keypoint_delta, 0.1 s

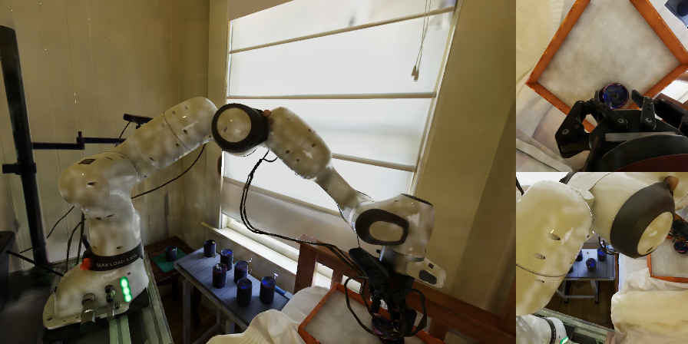R 366 486 450, -6 100 -6, -1 6 100, 75. Camera 556, 2 22 97, 100 -7 0

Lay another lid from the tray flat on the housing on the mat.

R507506498500502510500498501
